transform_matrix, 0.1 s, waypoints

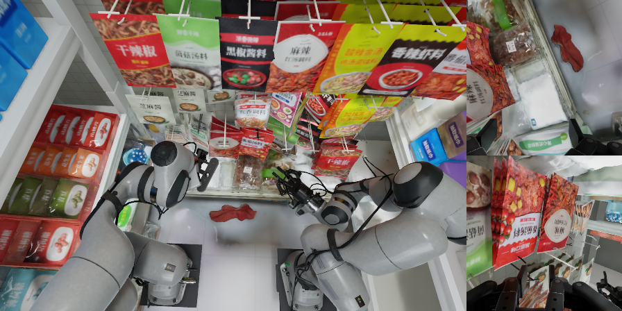R 384 -166 302, 63 76 12, -76 64 -7, 31. L 327 162 411, 27 -12 -95, -87 40 -30, 90. Camera -37 23 1277, 45 1 -89, 4 -100 1
right matrix: 0.133 -0.762 0.634 0.384 0.043 0.644 0.764 -0.166 -0.990 -0.074 0.118 0.302; gripper: 0.031
left matrix: -0.421 -0.865 0.272 0.327 -0.907 0.402 -0.125 0.162 -0.002 -0.299 -0.954 0.411; gripper: 0.090

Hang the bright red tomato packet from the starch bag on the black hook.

right matrix: 0.122 -0.779 0.614 0.361 0.021 0.621 0.784 -0.171 -0.992 -0.083 0.092 0.304; gripper: 0.030
left matrix: -0.414 -0.870 0.268 0.327 -0.910 0.395 -0.124 0.161 0.003 -0.295 -0.955 0.411
